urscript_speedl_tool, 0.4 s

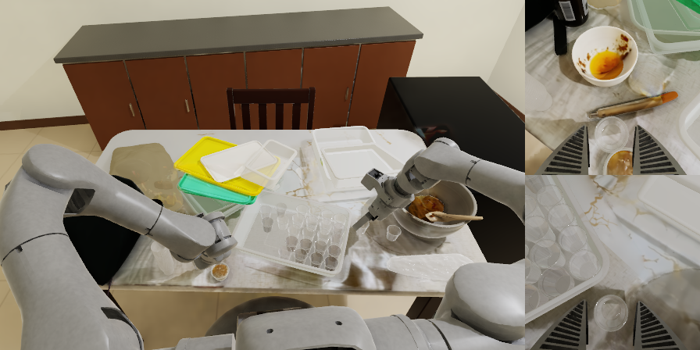R 310 868 698, -23 94 26, 76 0 65, 61. L -191 874 562, -22 90 38, 86 0 50, 60. Camera 914, -2 68 73, 100 3 0

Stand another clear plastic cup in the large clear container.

speedl(in_tool([-0.002, 0.002, 0.012, 0.00, 0.01, 0.00]), a=5) # right
rq_move(171) # right
speedl(in_tool([0.000, 0.001, 0.013, 0.01, -0.01, -0.01]), a=5) # left
rq_move(170) # left
